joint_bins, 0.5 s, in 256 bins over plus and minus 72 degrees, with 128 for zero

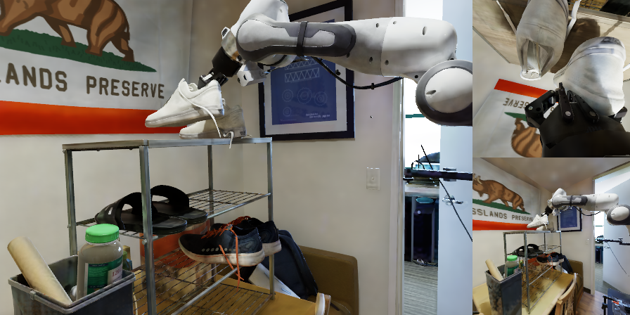R joints 4 13 -4 -65 -1 130 -15, 774 5 752, 78 -3 -63, -14 96 -23, 9. Camera 130 694 621, 60 -80 -6, -80 -60 -2

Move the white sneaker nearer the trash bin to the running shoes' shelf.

129 85 133 77 124 138 133 0
